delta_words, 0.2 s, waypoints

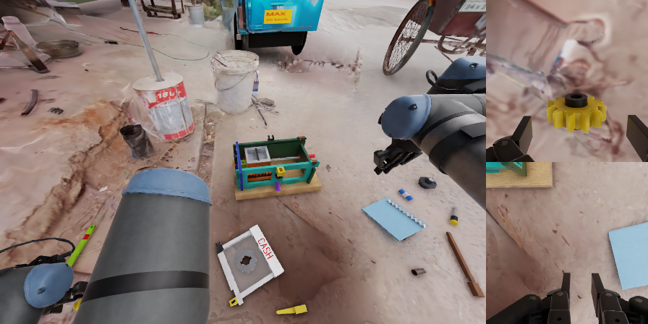R 446 446 349, 0 100 -1, 99 0 12, 22. L -541 683 26, 0 100 0, 91 0 41, 86. Camera 750, -2 75 66, 100 3 0

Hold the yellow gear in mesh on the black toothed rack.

R open 1 L down 25 near 1 tipnear 1 close 1
